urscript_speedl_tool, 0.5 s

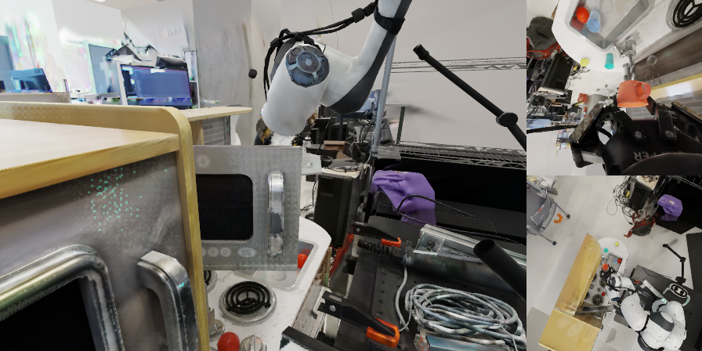R -11 193 672, -23 68 70, -95 1 -32, 58. Camera 537, 0 30 95, 100 0 0

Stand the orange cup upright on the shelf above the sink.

speedl(in_tool([-0.076, 0.042, 0.060, -0.15, -0.04, -0.14]), a=5)
rq_move(202)
